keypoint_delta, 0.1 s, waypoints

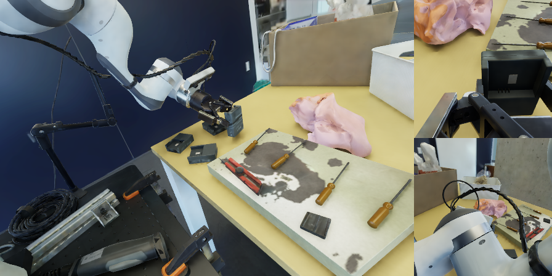R 21 302 624, 72 43 -54, -60 -1 -80, 66. Camera 377, -11 49 86, 97 22 0

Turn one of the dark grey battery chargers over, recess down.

R495517502480493471529494534
